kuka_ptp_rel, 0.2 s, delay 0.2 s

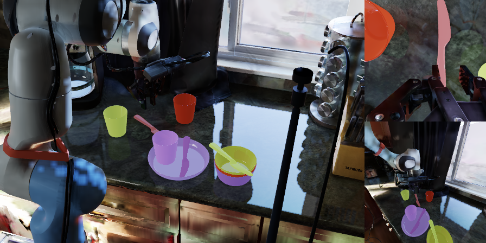R joints -3 11 4 -122 -1 133 -57, 567 8 92, 0 0 -100, -85 52 0, 33. Camera -547 -463 889, 77 25 -59, 30 -95 0

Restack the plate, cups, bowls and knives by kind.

PTP_REL {A1 -0.01, A2 2.10, A3 -0.10, A4 -0.75, A5 -0.23, A6 2.74, A7 0.08}
GRIP(31.8)
